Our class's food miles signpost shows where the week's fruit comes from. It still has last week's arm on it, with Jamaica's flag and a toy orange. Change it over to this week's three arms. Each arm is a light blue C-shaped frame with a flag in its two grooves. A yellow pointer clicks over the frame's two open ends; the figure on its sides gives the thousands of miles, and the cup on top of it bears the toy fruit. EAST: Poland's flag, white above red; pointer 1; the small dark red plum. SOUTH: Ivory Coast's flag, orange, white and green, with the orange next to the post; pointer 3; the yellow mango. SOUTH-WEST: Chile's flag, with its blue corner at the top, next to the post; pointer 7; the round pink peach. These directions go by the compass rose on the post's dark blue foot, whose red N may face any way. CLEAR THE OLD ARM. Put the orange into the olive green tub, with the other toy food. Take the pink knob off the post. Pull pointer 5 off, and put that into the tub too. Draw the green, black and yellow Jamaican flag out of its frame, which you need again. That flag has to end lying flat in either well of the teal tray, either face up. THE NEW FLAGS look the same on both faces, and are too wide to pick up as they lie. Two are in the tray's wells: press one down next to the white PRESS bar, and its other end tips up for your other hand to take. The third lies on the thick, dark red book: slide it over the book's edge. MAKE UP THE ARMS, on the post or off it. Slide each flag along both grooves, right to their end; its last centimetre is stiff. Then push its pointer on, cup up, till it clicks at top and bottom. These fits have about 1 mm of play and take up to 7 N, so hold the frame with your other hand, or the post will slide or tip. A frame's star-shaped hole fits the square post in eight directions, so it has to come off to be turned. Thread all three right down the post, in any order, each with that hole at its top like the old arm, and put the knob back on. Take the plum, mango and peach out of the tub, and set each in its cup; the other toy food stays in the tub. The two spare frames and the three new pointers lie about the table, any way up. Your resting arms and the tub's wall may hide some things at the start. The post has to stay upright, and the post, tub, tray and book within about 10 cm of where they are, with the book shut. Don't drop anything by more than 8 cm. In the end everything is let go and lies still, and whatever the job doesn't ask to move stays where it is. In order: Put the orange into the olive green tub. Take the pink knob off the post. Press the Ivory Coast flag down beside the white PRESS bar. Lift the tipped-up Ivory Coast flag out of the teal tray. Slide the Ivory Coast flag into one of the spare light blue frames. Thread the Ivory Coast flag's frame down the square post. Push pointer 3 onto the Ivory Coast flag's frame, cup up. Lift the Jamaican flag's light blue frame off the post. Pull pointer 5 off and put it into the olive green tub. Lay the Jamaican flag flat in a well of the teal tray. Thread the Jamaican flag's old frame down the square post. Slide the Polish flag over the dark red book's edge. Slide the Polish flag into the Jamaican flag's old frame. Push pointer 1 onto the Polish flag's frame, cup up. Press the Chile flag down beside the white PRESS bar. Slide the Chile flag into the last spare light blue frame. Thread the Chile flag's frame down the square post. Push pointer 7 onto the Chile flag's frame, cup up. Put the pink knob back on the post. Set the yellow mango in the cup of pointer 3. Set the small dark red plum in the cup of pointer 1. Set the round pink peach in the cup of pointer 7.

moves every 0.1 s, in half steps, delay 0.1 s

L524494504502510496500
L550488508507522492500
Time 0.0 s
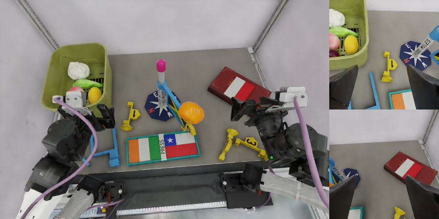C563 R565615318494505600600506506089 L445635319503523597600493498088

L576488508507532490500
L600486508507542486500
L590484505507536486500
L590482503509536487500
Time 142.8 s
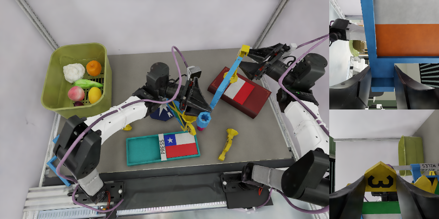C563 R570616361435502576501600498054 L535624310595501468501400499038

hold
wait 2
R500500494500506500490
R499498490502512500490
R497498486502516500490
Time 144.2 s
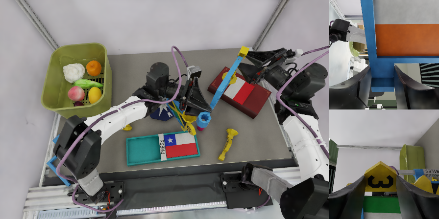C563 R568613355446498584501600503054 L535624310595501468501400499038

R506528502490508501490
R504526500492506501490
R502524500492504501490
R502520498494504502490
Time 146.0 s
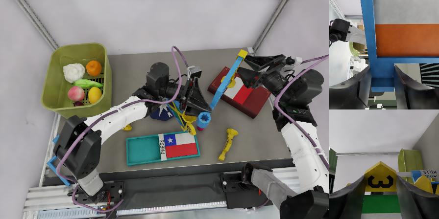C563 R568616353453502588500600498054 L535624310595501468501400499038

R496498498
hold
R494498494 L500500502
R491498489 L500500504500498500490
R489498485500496500490 L501502508498496502490
R485498483 L501502510
R485496483502492500490 L503504516496492502490
R481496481502488500490 L504508524496488504490
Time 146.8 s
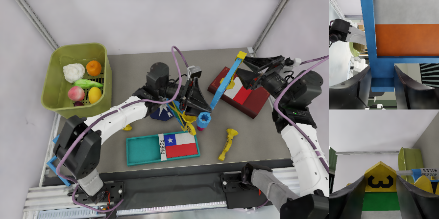C563 R567616352452502588501600498054 L535624310595501468501400498038

R476494478502486500490 L506510533494484504490
R472492474504482500490 L507512539494482506490
R472492472504482500490 L507512537494482506490
R472490472504482500490 L507512535494482506490
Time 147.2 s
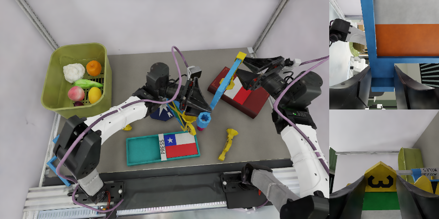C563 R567617352452502588500600498054 L535624310595501468501400499038

R472490472504482498490 L508510533494482504490
R470488472504482498490 L507510535494482504490
R470488472504482498490 L509510535494482504490
R470490472504482498490 L509512535494482504490
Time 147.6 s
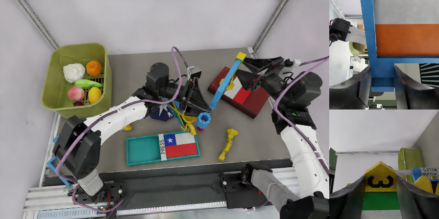C563 R566617351452502588500600497054 L535624310595501468501400499038

R472490472504482498490 L509512535494482504490
R472490472504482498490 L510510533494484504490
R474492474504484500490 L510512533494484504490
R478494478502484500490 L510512531494484506490
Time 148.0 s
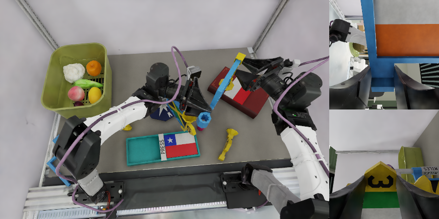C563 R566616351452502588500600498054 L535624310595501469501400499038

R479494480502488500490 L508510527496486504490
R483494485502488500490 L506508523496490504490
R489496489502492500490 L505506516498492502490
R493496491502494500490 L505504510498494502490
R496498496500496500490 L504502506500496502490
R500498498500498500490 L504500502500500500490
R504500502500502500490 L502500496502502500490
R508500505 L501498492502504498490
R508500505 L501498492
R506500504 L501498492
R506500504 L501498492
R508500505 L501498492
R508500505 L501498492
R506500504 L500498494
R506500504 L498498496
R506500504
R506500504 L498498496
R506500504 L498498496
R504500504
R502500504
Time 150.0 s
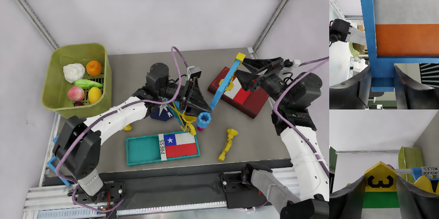C563 R566616350452502588500600498054 L535624310595501468501400499038

R502500504
R504500504
R502498504
R504498502
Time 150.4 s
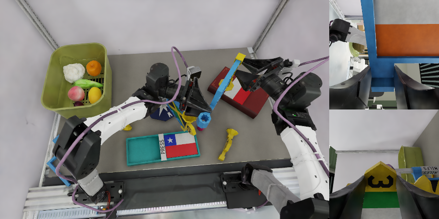C563 R565616351451502587500600498054 L535624310595501468501400499038

R504498502
R504498502
R504498502
R504498502
R504498502
R504498502500504500517
R502498502500504500517
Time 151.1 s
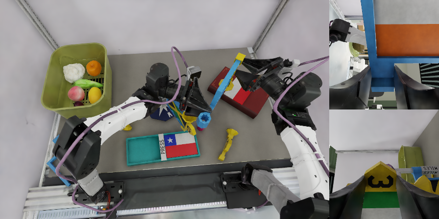C563 R565616351451502587500600498054 L535624310595501468501400499038

R502498502500504500516
R504498502
R504498502
R504498502
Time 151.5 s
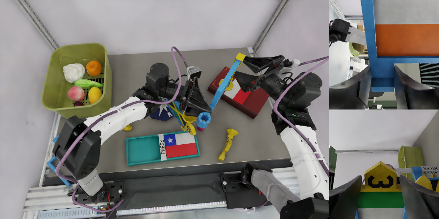C563 R566616351451502587500600498069 L535624310595501468501400499038

hold
R503504484498498500500
R504510468496492500500
R531512462498504494500 L496494500508500497490
R555522462499516488500 L490488501512500495490
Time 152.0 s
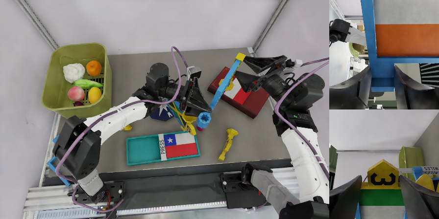C563 R567614348452500588501600500069 L535624310595501468500400498038

R555540492496524478500 L474464504525496488490
R541558519492524471500 L458440503535494483490
R522564534488516477500 L456436501533494482490
R501568542488512471500 L453420484540496477490
